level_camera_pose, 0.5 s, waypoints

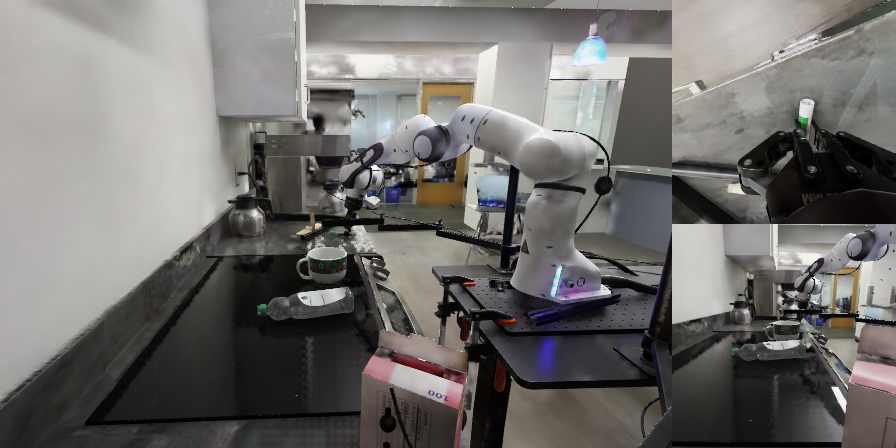R 50 421 1514, -18 98 5, -30 -1 -95, 17. Camera 442, 0 24 97, 100 0 0
R513605629482598505470499405017

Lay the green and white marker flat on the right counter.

R510606631478597507470500404000
